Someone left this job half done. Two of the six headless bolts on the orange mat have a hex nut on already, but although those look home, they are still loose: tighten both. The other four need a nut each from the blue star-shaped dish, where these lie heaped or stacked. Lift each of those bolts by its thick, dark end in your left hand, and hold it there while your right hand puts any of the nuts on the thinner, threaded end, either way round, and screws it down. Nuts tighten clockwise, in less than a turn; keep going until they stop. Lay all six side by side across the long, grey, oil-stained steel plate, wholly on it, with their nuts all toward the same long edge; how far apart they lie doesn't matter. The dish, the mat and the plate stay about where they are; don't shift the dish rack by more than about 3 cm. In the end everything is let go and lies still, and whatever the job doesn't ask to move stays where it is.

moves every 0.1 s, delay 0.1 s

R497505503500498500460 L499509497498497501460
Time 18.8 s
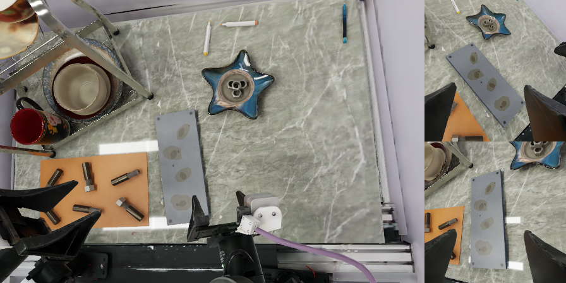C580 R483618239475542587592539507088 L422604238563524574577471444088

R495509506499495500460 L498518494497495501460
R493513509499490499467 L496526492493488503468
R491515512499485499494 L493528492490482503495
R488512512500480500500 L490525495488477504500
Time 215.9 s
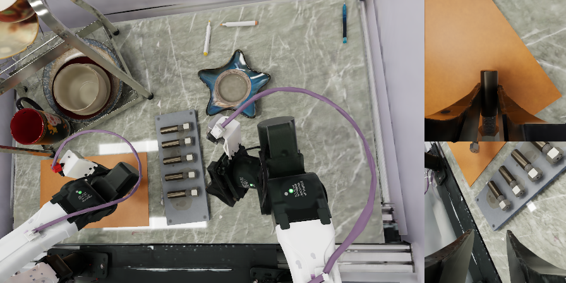C580 R477633244416553508543558569043 L399668244446577534556503582020

L497498500505492502490
L497498501504496502490
L497499501502498503490
L497500502502499503490
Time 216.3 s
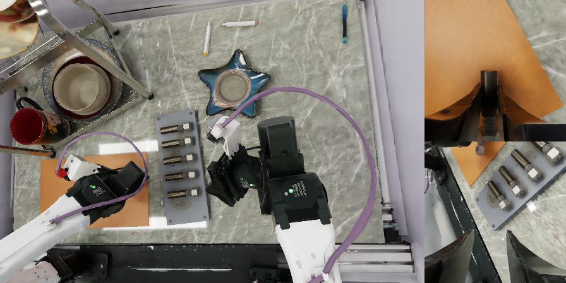C580 R477633244416553508543558569043 L400671243442576531548501588020

L497499502502500503490
L497499502502500502490
L497499501502501502490
L496501501501501503490
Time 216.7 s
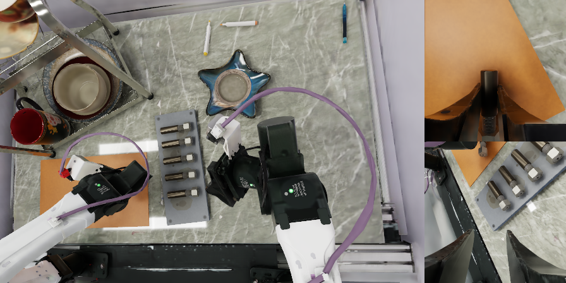C580 R477633244416553508543558569043 L400673244442576530546500589020

L496500500501501503490
L496499500501501503490
L496499500
L496499500
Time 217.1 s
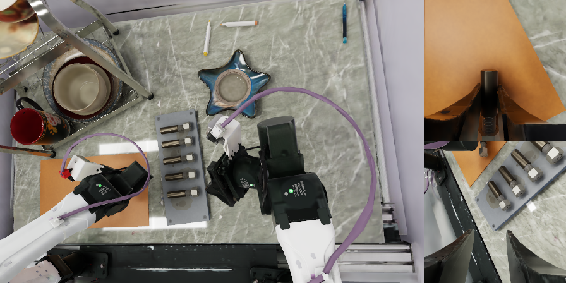C580 R477633244416553508543558569043 L400673244442575531547500588020

L495499500
L495499500
L496499500
L497499500
L497499500
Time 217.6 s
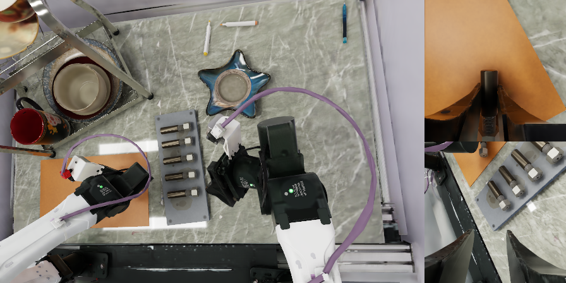C580 R477633244416553508543558569043 L400673244441574532548500588020

L497499500
L497499500
L498499500
L498499499
L498499499
L498499499
L498499499
L498499499
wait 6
L499499499499500501519
L499500499499500501519
L499500499499500500518
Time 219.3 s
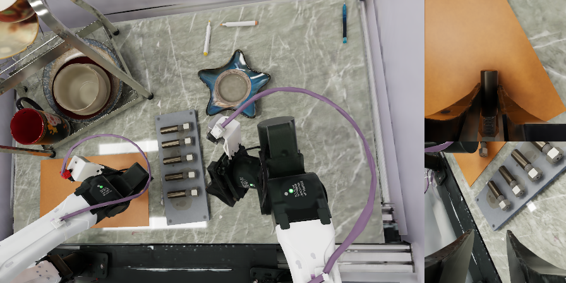C580 R477633244416553508543558569043 L400673243441574532548500588028

hold
L502501501
L503501502
L503500502
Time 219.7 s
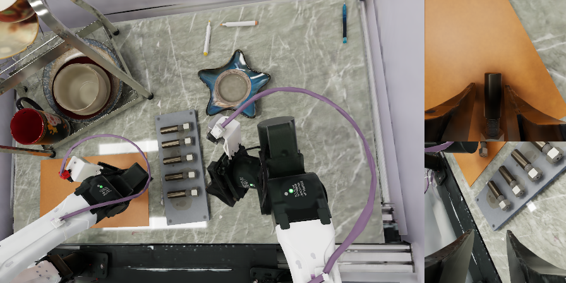C580 R477633244416553508543558569043 L399673243439573532548501588038

L504499501
L505497501
L507489500
L508481499
L511467498501502498507
L514455497501504497507
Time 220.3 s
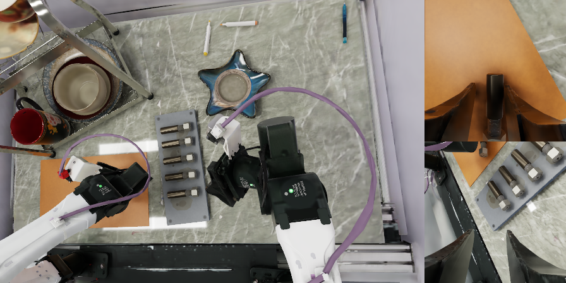C580 R477633244416553508543558569043 L398672243438573531548503588039

L513457498501512497505
L511463497500519498500
L507476497498525500500
L505485498498528502500
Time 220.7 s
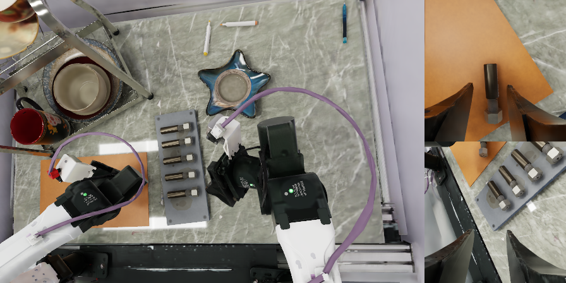C580 R477633244416553508543558569043 L401661243443574537556502583045

L506491501499530502500
L509492505500531500500
L512490508501532499500
L514489509502532498500
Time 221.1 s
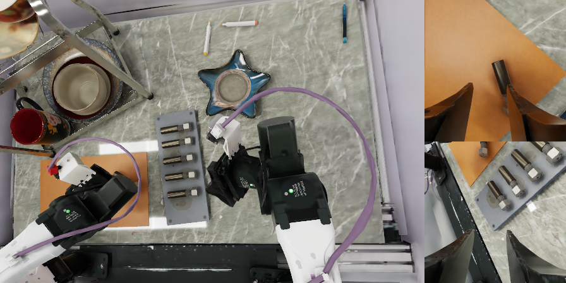C580 R477633244416553508543558569043 L399660240452575545575509565045

L515490509502532498500
L516491508501532497500
L518492508500532496500
L518492508500532496500
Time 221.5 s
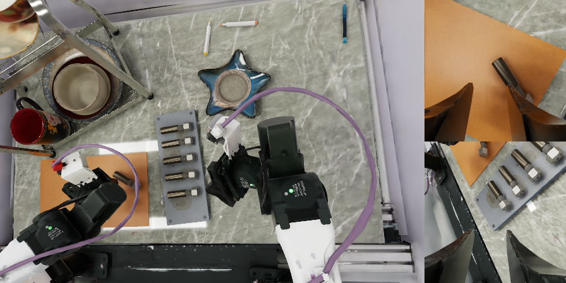C580 R477633244416553508543558569043 L399658240464575556590512541045

L518492509500532495500
L518492508500532495500
L519492508500533495500
L520491508501533495500
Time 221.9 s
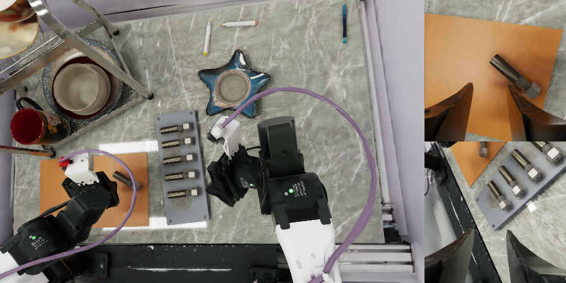C580 R477633244416553508543558569043 L399658240480578560598514515045

L520491508501533495500
L521491508501534494500
L521490508501534494500
L521489508501534493500
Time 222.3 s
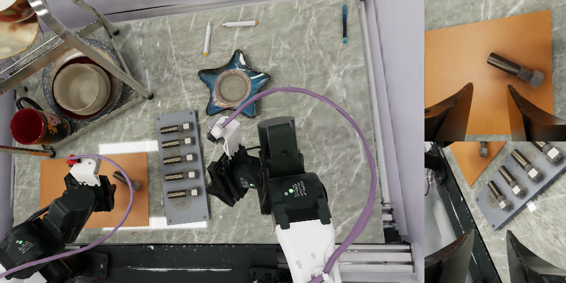C580 R477633244416553508543558569043 L399658240495580559598515487045

L521488507502534493500
L521488507502535493500
L521488506502535493500
L521488507502535493500
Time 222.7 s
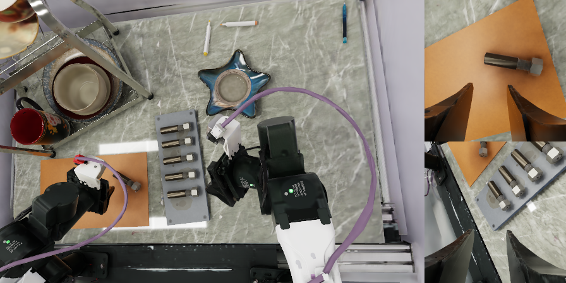C580 R477633244416553508543558569043 L400658240511583554591513461045

L521488507503535493500
L520486508503536493500
L520486508503536493500
L519486508502536493500
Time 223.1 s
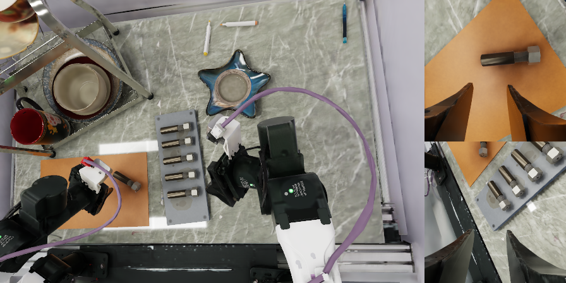C580 R477633244416553508543558569043 L400658240525585546577511437045

L520486508502536493500
L520486507502536493500
L520487506502536492500
L520487505502536492500
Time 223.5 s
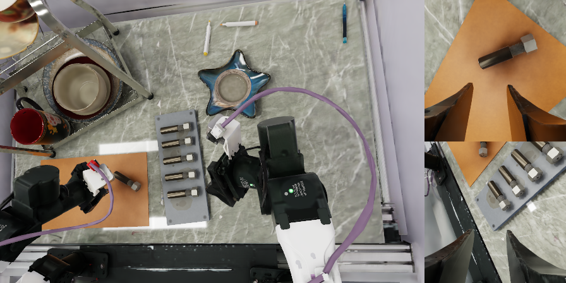C580 R477633244416553508543558569043 L400658241536587534557508418045

L519488505501536492500
L519488504501536492500
L518488504501536492500
L517489503501535492500
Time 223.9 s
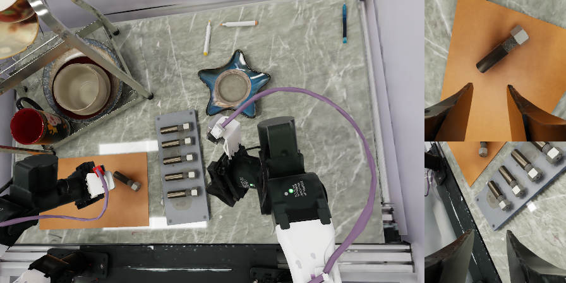C580 R477633244416553508543558569043 L400659241544588519531504405045

L517489502500535492500
L516490501500534492500
L516491500500534492500
L515492499499533492500
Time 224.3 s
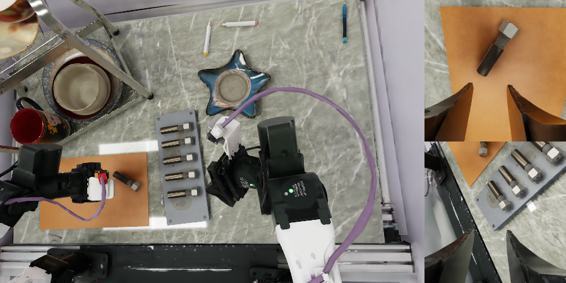C580 R477633244416553508543558569043 L401659241547588502502501400045

L515493499499533492500
L514494499498532492500
L513497499498530492500
L513500498498528492500
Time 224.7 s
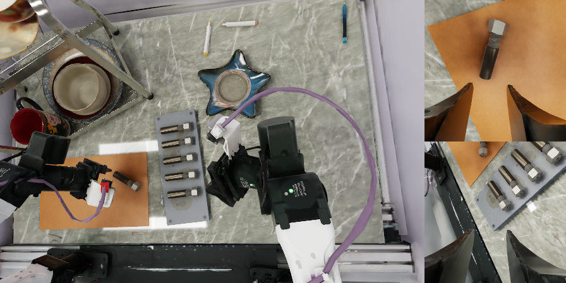C580 R477633244416553508543558569043 L401660242544588486472499404045

L513502498499520491500
L513502499499513491500
L513501500500507491500
L513502501500503492500
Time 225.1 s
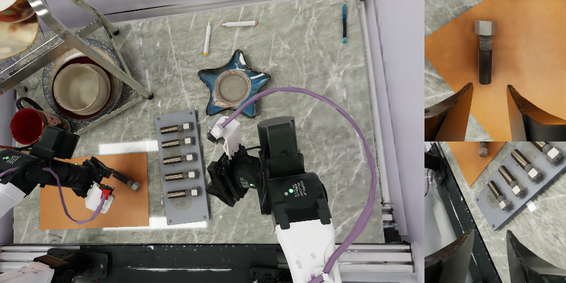C580 R477633244416553508543558569043 L401663241542588476455497411045

L513504501499501492500
L513506500499500493500
L513506500499500493500
L513503501500500492500
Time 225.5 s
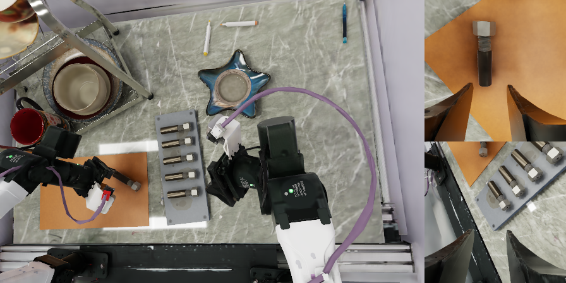C580 R477633244416553508543558569043 L401664241541588475453497412045

L513500502500500492500
L513499502500500492500
L513499502500500492500
L513499502500500492500
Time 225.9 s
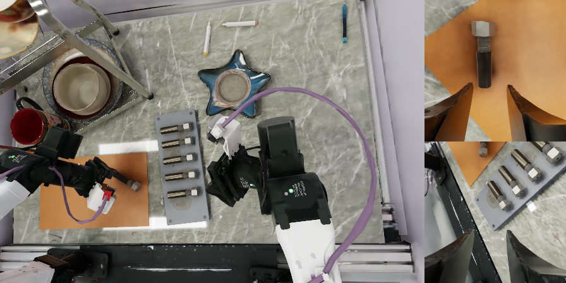C580 R477633244416553508543558569043 L401665241541587475452497412045

L512499501499500493500
L510499500499500494500
L507499499499500496500
L504498500
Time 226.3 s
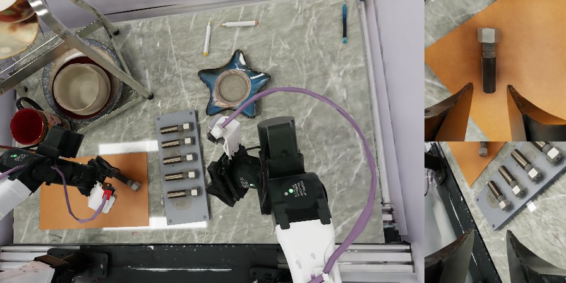C580 R477633244416553508543558569043 L404665242546585475452500412045

L502498500
L500499499
hold
hold
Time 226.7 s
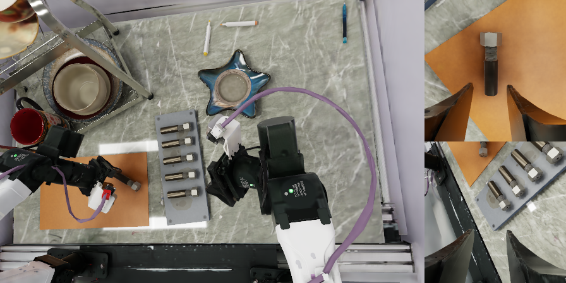C580 R477633244416553508543558569043 L405665242548584475453500412045

L499507500
L499513500
L499515500
L499516500
L499515502
L499513502501500501500
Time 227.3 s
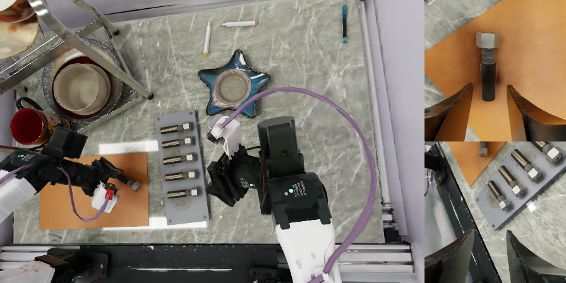C580 R477633244416553508543558569043 L405669241547584474453500412045

L499512502
L500512503
L499510502
L499509502
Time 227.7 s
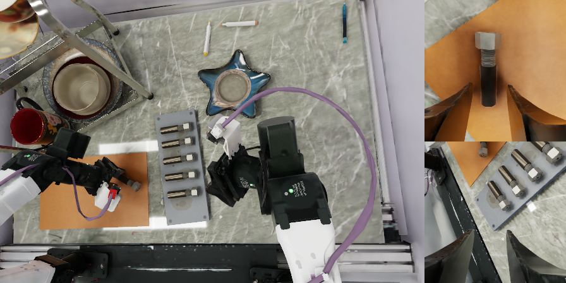C580 R477633244416553508543558569043 L405672241548584474452500412045

L499509501
L499507501
L499506500
L499504500
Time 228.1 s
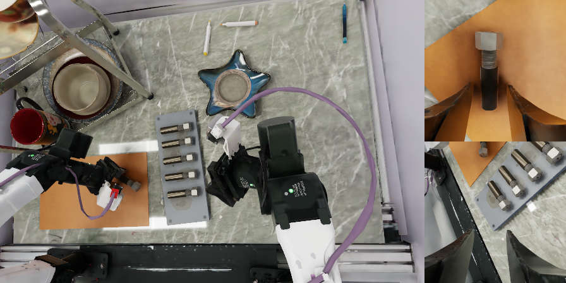C580 R477633244416553508543558569043 L405673241548584475453500412045

L499503500
L498502500
L498502499
L498502499500500502460
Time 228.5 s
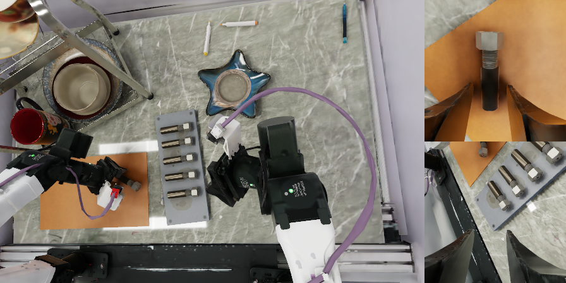C580 R477633244416553508543558569043 L405673241548584475453501412045

L498502499500500502460
L499502500500500502468
L498502501500500502481
L498502501500500502481
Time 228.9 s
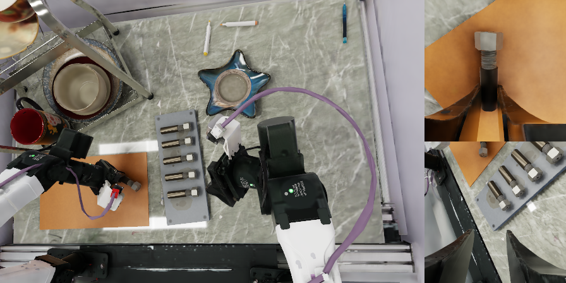C580 R477633244416553508543558569043 L405674241548584475453500412020

L498501501500500501481
L498501501
L498501501
L499501501
L499501501
L499501501
L498501501
L498501501
L498501501
R495504500501500500500 L501489504505500499490
R490507500502501501500 L503477508509500497490
R485512501505501502500 L505463508508499496490
R481513501508501503500 L507449508507498495490
R482507503511501503500 L510445506505498494490
R482502507514502504500 L523447507502495490490
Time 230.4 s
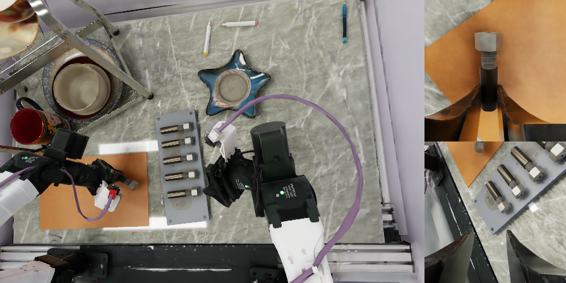C580 R474639243415552508543559569043 L404669243547586478453504412020

R483500509515503505500 L535454505499493487490
R482502509514503505500 L545459502496491484490
R481502509514502505500 L555464503494490480490
R480501511515502505500 L560469506494488478490
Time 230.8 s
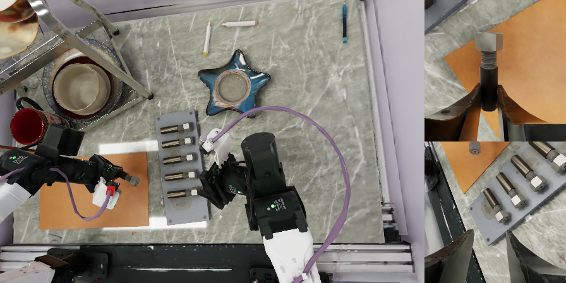C580 R469643242413548513541555573043 L410661245551584481457506410020

R480501511515502505500 L562474511494487477490
R480500511516503505500 L562477514496488477490
R480498511516503505500 L558477515497490478490
R482497512515503505500 L552475515498491479490
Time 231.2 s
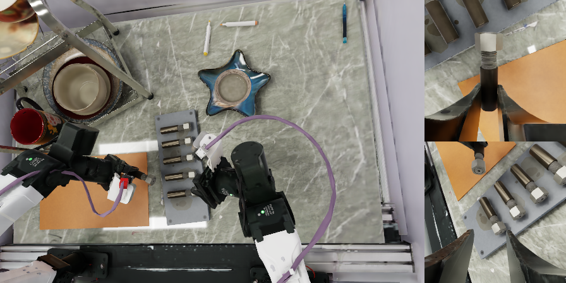C580 R464647242412544517540550577043 L423661246561577482467503406020

R485493511513503505500 L543475513499493481490
R485494512512503504500 L537475512500496483490
R485496511510503504500 L533475510501498485490
R485499509508502503500 L530475508501499486490
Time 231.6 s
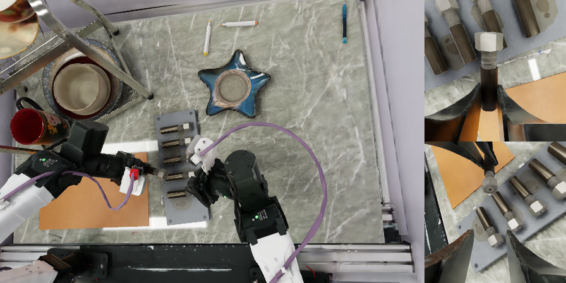C580 R460647244411539522539544581043 L431661248567573485475503403020

R487501508506502503500 L529475507502500487490
R488502508504502502500 L525473508502501487490
R488502507503502501500 L522472508503501487490
R488501507503502501500 L520473508503502487490
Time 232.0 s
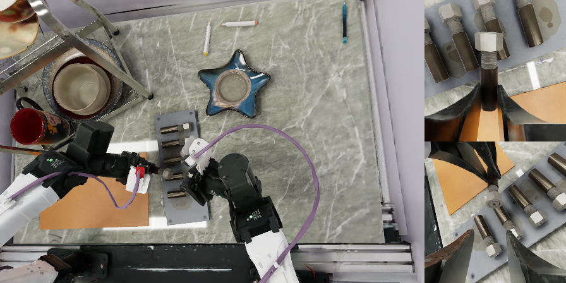C580 R457648245410537523538541583043 L433662248567572485477502403020

R489501507503502501500 L519472507503502487490
R491499507503502501500 L519472507503502487490
R494497506503502501500 L519472507503502487490
R495496505503502501500 L518474506503502488490
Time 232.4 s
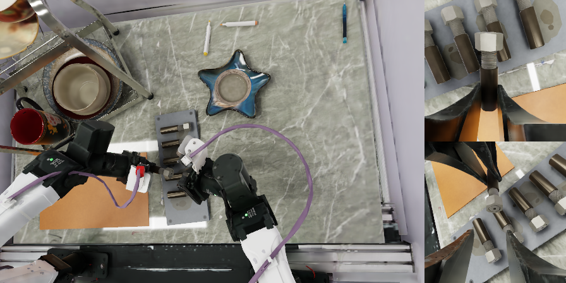C580 R455650245410537524539541583043 L434661249569571486477503403020

R496496505503502501500 L514479504503502490490
R496496505503501502500 L508485500501501493490
R496496504503501502500 L504489498501501496490
R496497503 L501492498
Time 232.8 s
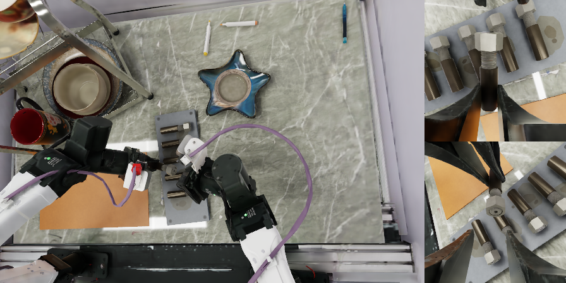C580 R455649246410536525539540583043 L438657251574566486476506403020

R497499502 L500494499
L499497500
R501502500
R501502499 L499502500
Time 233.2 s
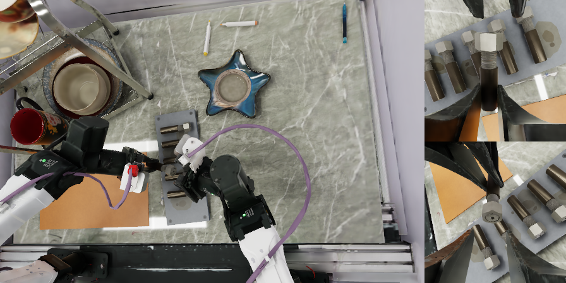C580 R454648247410534526539539583043 L438655251575564487476508403020

R501502498 L499503500
R501501499 L499503500
L499503500
L499503500
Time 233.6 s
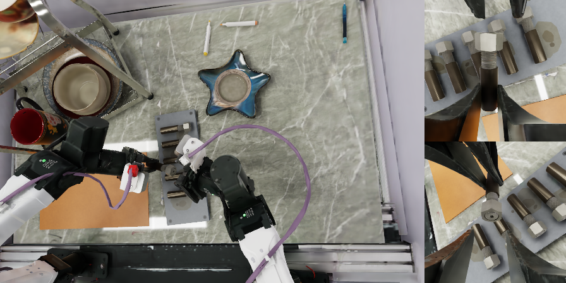C580 R454649246410535526539539583043 L438655251575564487476508403020

L499503500
L499502500
L499502500
L499502500
L499502500
L499502500
L499502500
L499502500
L499502500
L499502500
R495502502 L499502500
R490503504 L499502500
R487504506500499501500 L499502500
R487502507 L499502499
R487497509503499502500
R487493510504500502500
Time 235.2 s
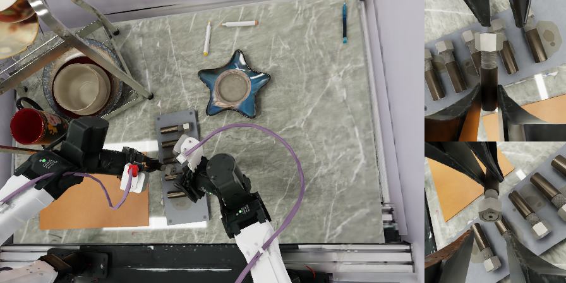C580 R452652246410537524539542582043 L438655251575565487476508403020

R486493510504500502500
R487494509504500502500
R488496509503500502500
R488496509503501502500
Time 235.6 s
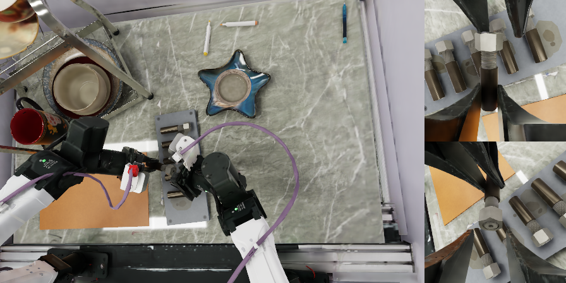C580 R450653247410537523538541583043 L438655251575565487476508403020

R489494509503501502500
R491493508504501502500
R493492508504501502500
R494492508504501502500
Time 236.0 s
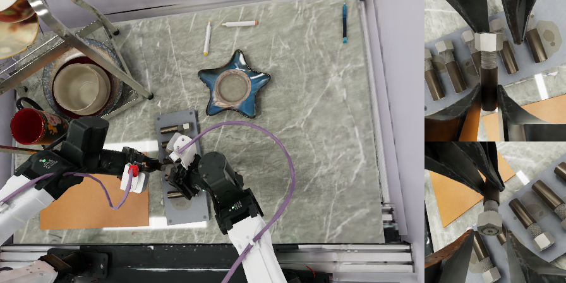C580 R448653247410537524538541583043 L438655251575565487476508403020

R494493507503500502500
R494493506503500502500
R495494505503500502500
R497496503502500501460
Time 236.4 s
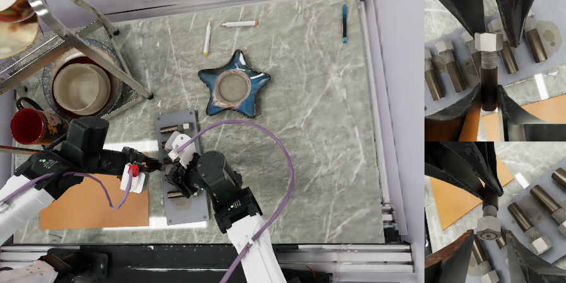C580 R447652248410535524538540583043 L438655251575565487476508403020

R498498501501500501460
R499500501500500500469
R500500500500500500476
R500499500500500500476
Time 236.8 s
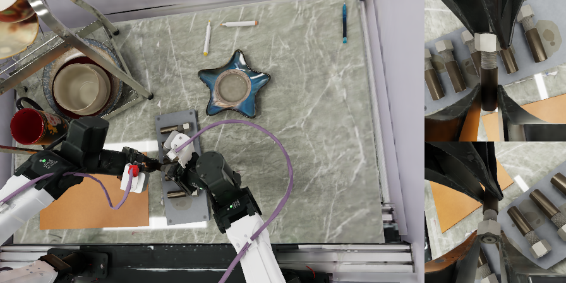C580 R447652249410534525538539584025 L438655251575565487476508403020

R500499500500500500476
R500499500486505505490
R500499500471510509490
R500499500457515514490
R500497500448519518490 L501499501
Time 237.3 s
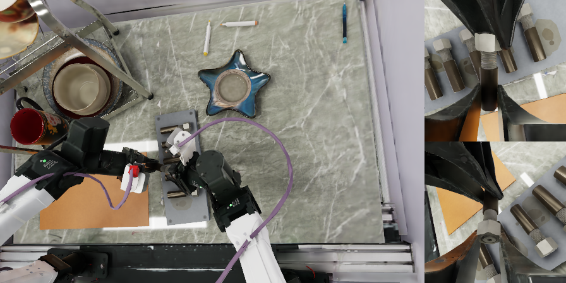C580 R446652249410535525540551576025 L438656251574565487476508403020

R500497500449518517490 L502498501
R500496500453517516490 L502498501
R500496500457515515490 L502498501
R500496500459515514490 L502498501
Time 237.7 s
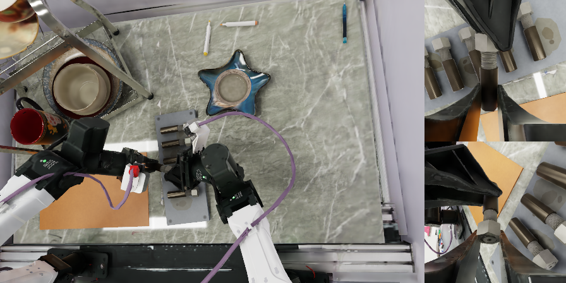C580 R446652249409535524542583537025 L438656251574566487476508403020

R501496500460514514490 L502498501
R501496500460514514490 L502498501
R502497500460515514490 L502498500
R502497499460515514490 L503498500
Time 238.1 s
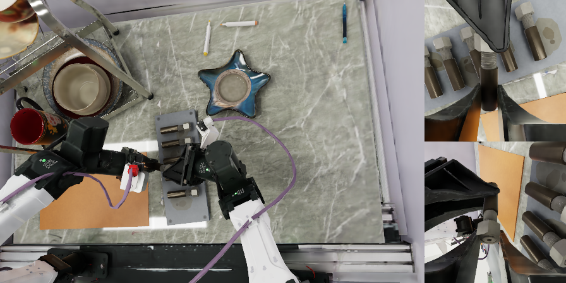C580 R446652249409535524535594499025 L437656251575565487477507403020

R500500500500500500490 L503498500
R500500500500500500490 L503498501
R501500501504499499490 L503498502
L503498501
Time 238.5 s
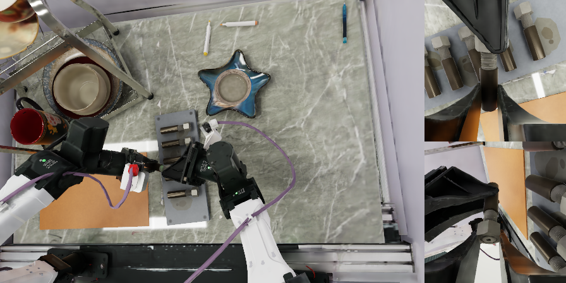C580 R445652249409534523531594485025 L437656250574566487477506403020

L503498501
R501499501501500499520 L503498501
R501499501501500499520 L503498501
R501499501501500500518 L503498501
R502501500 L499499502
